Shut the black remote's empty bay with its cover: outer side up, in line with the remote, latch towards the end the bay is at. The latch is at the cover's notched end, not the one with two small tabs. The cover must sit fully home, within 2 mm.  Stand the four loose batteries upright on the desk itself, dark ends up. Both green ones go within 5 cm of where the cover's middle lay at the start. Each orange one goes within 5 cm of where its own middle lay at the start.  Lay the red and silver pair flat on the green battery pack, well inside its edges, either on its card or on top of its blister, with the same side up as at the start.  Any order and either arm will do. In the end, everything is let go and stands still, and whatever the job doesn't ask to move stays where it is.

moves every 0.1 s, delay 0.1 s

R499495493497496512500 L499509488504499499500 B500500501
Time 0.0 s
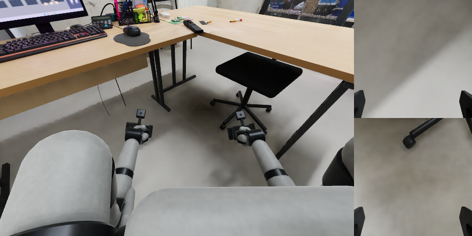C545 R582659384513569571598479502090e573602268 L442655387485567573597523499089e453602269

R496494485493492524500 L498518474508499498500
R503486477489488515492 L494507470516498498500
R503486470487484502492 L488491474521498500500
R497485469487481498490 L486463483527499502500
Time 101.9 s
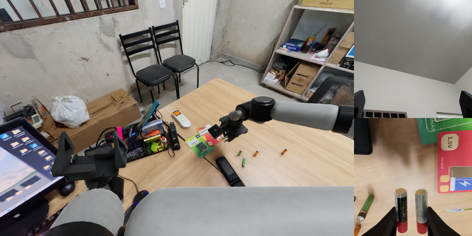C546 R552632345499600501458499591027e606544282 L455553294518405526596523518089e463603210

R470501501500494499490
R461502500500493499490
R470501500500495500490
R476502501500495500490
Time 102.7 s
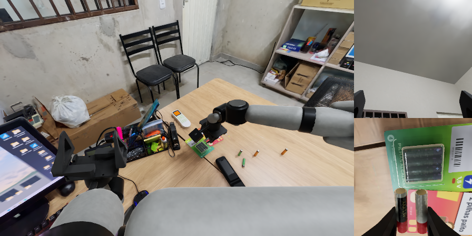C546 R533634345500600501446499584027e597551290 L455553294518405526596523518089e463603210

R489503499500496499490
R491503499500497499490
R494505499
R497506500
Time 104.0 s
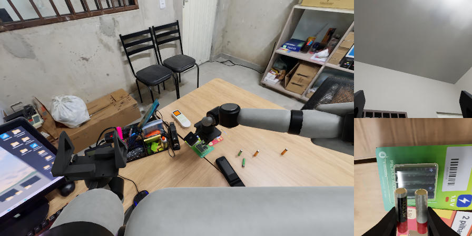C546 R529638345501600501442500582027e594554292 L455553294518405526596523518089e463603210

hold
hold
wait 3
R496503499
R493506499
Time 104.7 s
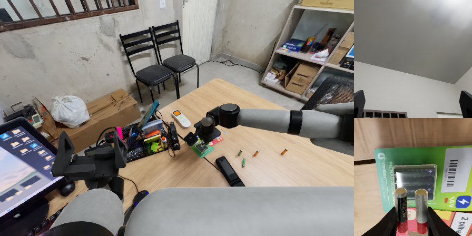C546 R528639346501600502442499581027e594554292 L455553294518405526596523518089e463603210

R494506499
R498506500
R502506501
R502507501
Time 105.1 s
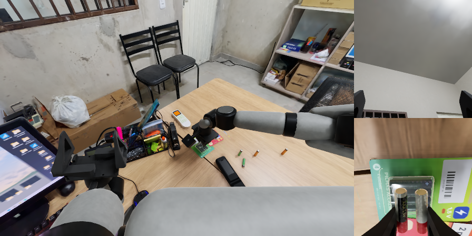C546 R526641345500600502441499581027e592556293 L455553294518405526596523518089e463603210

R501506500
R500505500
R499505500
R500505501
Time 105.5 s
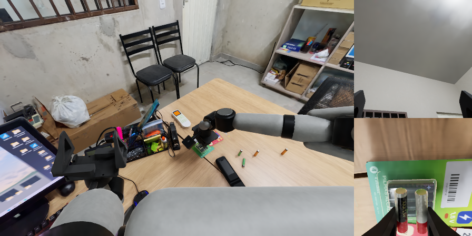C546 R527644345501600502442499581027e592557293 L455553294518405526596523518089e463603210

R501503500
hold
hold
hold
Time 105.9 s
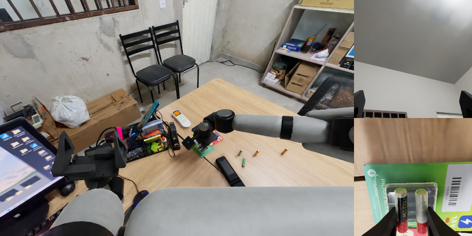C546 R527645345501600502442499581027e591558293 L455553294518405526596523518089e463603210

R501500501
R501501500
R501501500499500500518
R500500500499500500518
R500499500500500500514
hold
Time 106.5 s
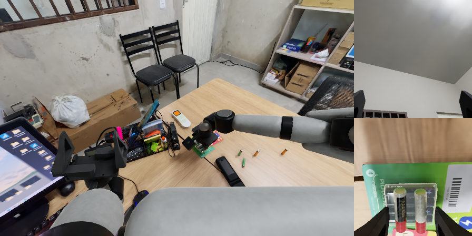C546 R527645345501600501441499581043e591558293 L455553294518405526596523518089e463603210

hold
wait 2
R500491500
R500484500
R499474500
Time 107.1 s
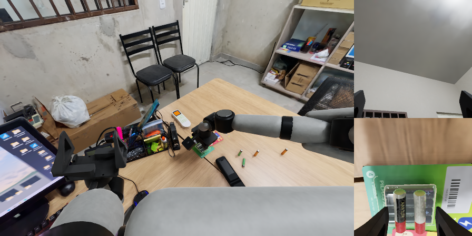C546 R526644345500600502441499581044e592557293 L455553294518405526596523518089e463603210

R503468501
R514474496501496497500
R525483490503491495500
R536494484503490493496
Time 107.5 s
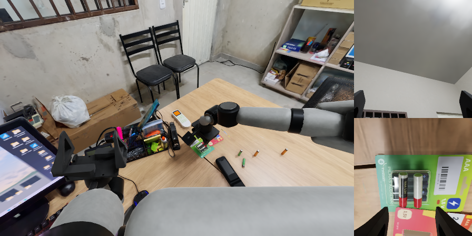C546 R529634343502600503436499577044e596550291 L455553294518405526596523519089e463603210

R537497484504491494500
R536497485505491495500
R523496492504494497500
R523498492503495498500
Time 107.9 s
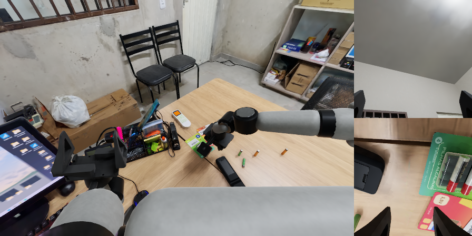C546 R541635336508599507429501570040e603544285 L455553294518405526596523518089e463603210

R526499489504492498500
R534500482504491496500
R526499491503496497500
R522498492504495498500
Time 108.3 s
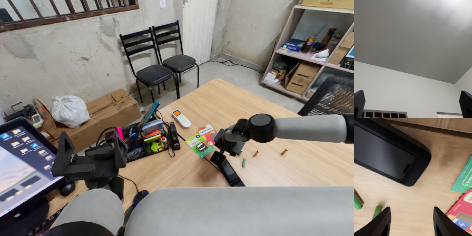C546 R551636331511599512422501563040e608538279 L455553294518405526596523518089e463603210

R524500488505491498500
R532502482504491497500
R525500491503496497500
R517499495504495498500
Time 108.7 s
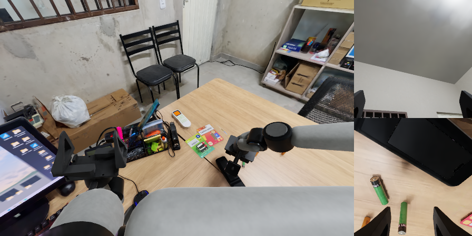C546 R561637326513598518417501555040e611533273 L455553294518405526596523518089e463603210

R513500494504492499500
R516502490503493499500
R517501494503495498500
R511500496503496498500
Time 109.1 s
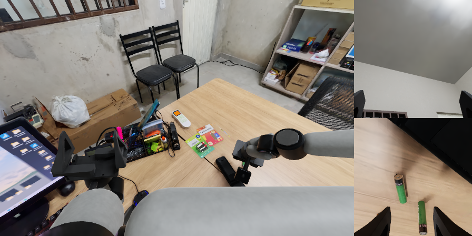C546 R567638323513596524412500547040e613530268 L455553294518405526596523518089e463603210

R509500496502496499500
R506499498
R504501501
R501503501
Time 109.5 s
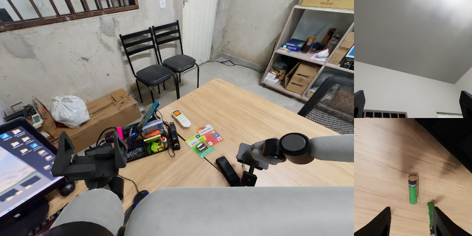C546 R569639321513596526410500544040e614529267 L455553294518405526596523518089e463603210

R501506501
R500506501
R499505500
R499501501
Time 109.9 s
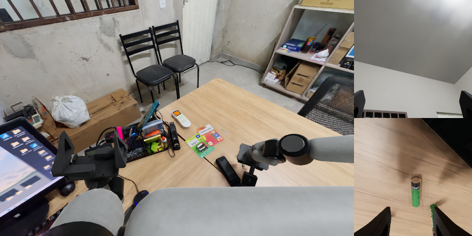C546 R570641321513596526410500544040e613530267 L455553294518405526596523518089e463603210

R500499502
R500499502
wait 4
R499505502501498500500
R499510504501497500500
R499509501
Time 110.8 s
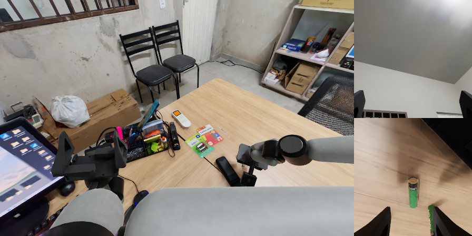C546 R570643323513595528409500542040e613531268 L455553294518405526596523518089e463603210

R498507500
R498506500
R500508499
R499505500
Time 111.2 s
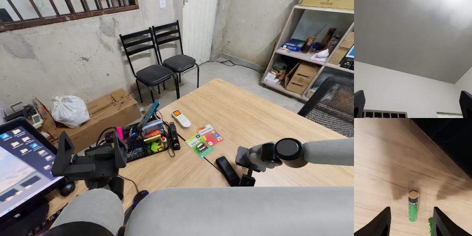C546 R569646322512595527409500541040e613534269 L455553294518405526596523518089e463603210

R500504500
R499502501
R500502501
R500501501
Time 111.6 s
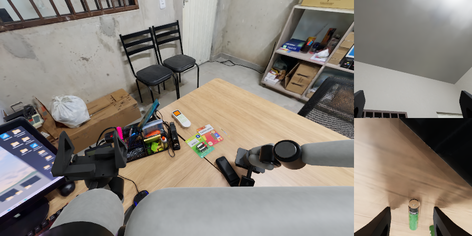C546 R569648322512596527409500541040e613535270 L455553294518405526596523518089e463603210

R500502501
R500503502
R500502502
R500501502
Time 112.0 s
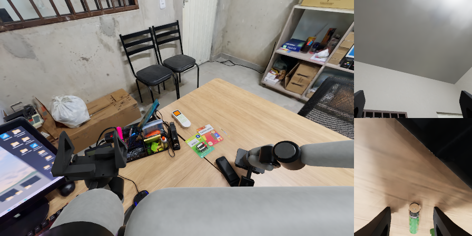C546 R569648322512596527409500541040e612536270 L455553294518405526596523518089e463603210

R500501501
hold
hold
hold
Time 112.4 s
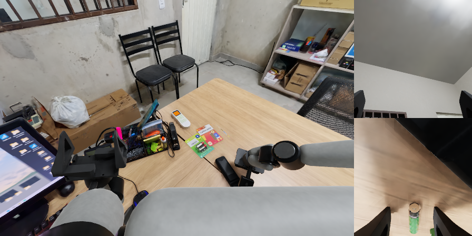C546 R569648322512596527409500541040e612536270 L455553294518405526596523518089e463603210

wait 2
R501499501
R501497501
R501497501500500500461
R500497501500500500461
R500498501500500500475
R500498500500500500492
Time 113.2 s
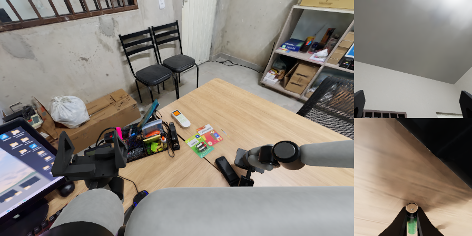C546 R569648322512596527409500541009e612536270 L455553294518405526596523518089e463603210

R500498500500500500492
R500498501500500500492
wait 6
R500496499
R500493500
R500486499
R501481499
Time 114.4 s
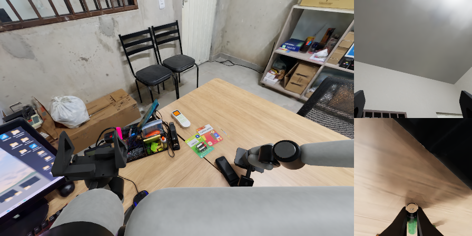C546 R568647322511595528409499541009e613535270 L455553294518405526596523518089e463603210

R502484498494507502492
R503489497489515504492
R503491500486521508492
R504492499484524511492
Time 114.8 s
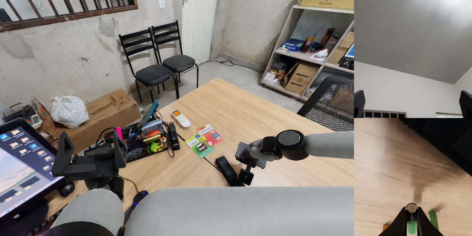C546 R568641322508598517415498553009e613532269 L455553294518405526596523518089e463603210

R506494498484526512492
R507496495484526513492
R504498494485525515492
R505497497487526516492
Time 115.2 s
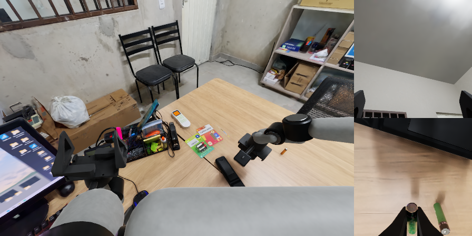C546 R568637323488599495443498582009e614531268 L455553294518405526596523518089e463603210

R505497497489526518492
R504498498491526519492
R504498499494526519492
R504498500495526520492
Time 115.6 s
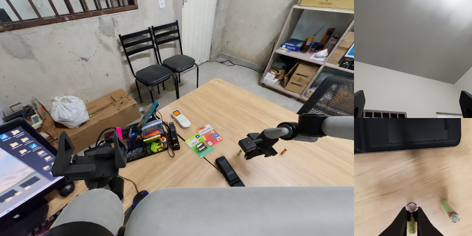C546 R569636323459591491477499597009e616531265 L455553294518405526596523518089e463603210

R505498500497526521492
R506499501499527520492
R505500499501527520492
R504500500502526520492
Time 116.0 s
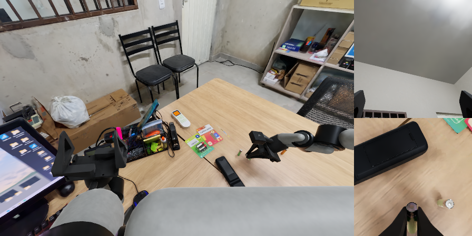C546 R569634325434574510513499599009e618533261 L455553294518405526596523518089e463603210

R506501500504526519492
R506502500506527519492
R505503499508527518492
R504507495508526518492
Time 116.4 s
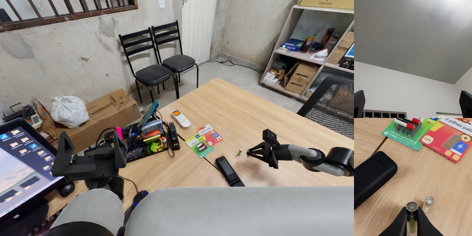C546 R570632328426551543549497587009e619539259 L455553294518405526596523518089e463603210

R503509495510526517492
R502510498511527516492
R497514496506515510492
R497516496501505504492
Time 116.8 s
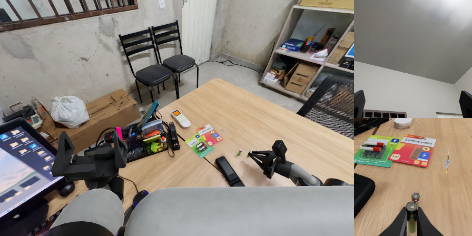C546 R571636326435529570574500568009e618548257 L455553294518405526596523518089e463603210

R500511499
R501505502
R499504500
R498504499
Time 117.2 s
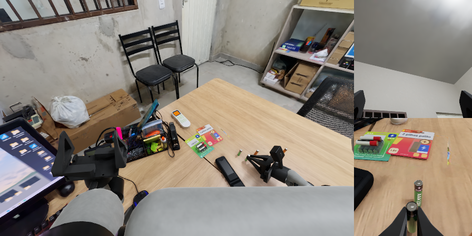C546 R572639327436529571574499567009e617553257 L455553294518405526596523518089e463603210

R499504499
R499503499
R499502499
R499501499
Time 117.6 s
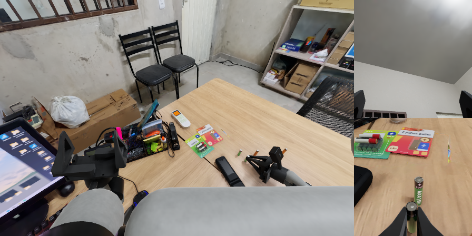C546 R572640327436529571575500567009e617554258 L455553294518405526596523518089e463603210

hold
hold
hold
hold
R499500499
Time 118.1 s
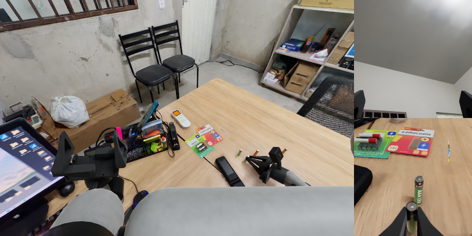C546 R572641327436529571575500567009e617555258 L455553294518405526596523518089e463603210

R499501499
hold
hold
R500500500
R500500500
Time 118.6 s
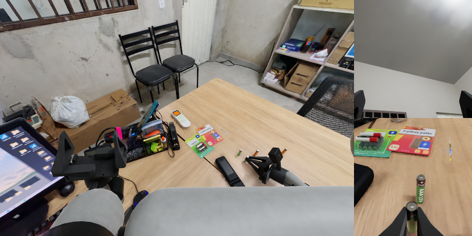C546 R571641326436529571574500567009e617555258 L455553294518405526596523518089e463603210

R500501500
hold
R500501500
hold
R500501500
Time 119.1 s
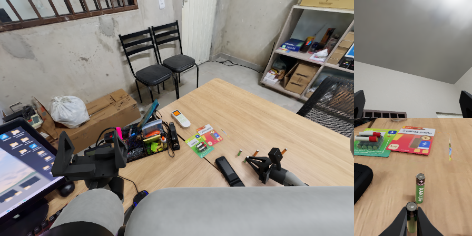C546 R571641327436529572575499567009e617556258 L455553294518405526596523518089e463603210

hold
R500502500
R501502499
R501503499
R500500500
R500500500500500500492
hold
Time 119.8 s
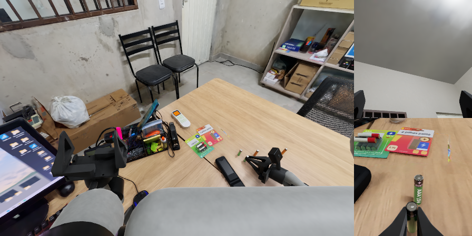C546 R571641327436528572575499566009e616556258 L455553294518405526596523518089e463603210

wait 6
R500500500499500500529
R500500500499500501529
R501495498499500501524
R504491496500500500505
R507482493
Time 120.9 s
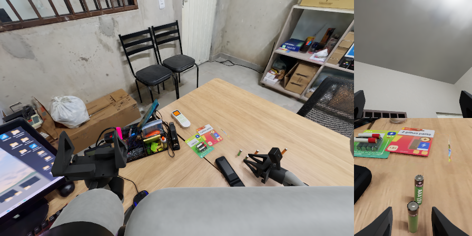C546 R571641327436528572575500567036e617555258 L455553294518405526596523518089e463603210

R510476488
R513465488
R517458488
R518456488
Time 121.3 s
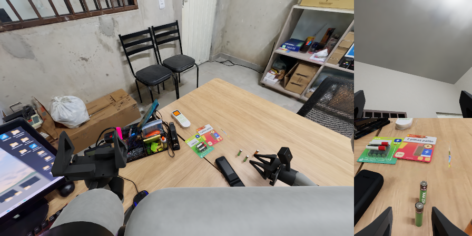C546 R575630321435528571574500567037e619544255 L455553294518405526596523518089e463603210

R516458489
R508474494
R504488498
R499496500
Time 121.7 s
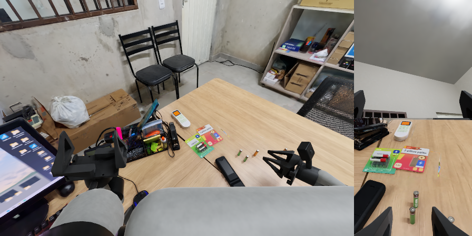C546 R580620318436529572575499567037e620533252 L455553294518405526596523518089e463603210

R499498500
R499498500
R499498499
R499497500
R499498500
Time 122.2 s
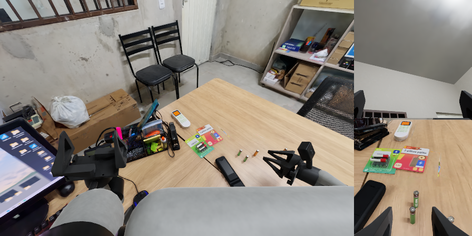C546 R580620318436529572575499567037e620533252 L455553294518405526596523518089e463603210

R499498501
hold
hold
hold
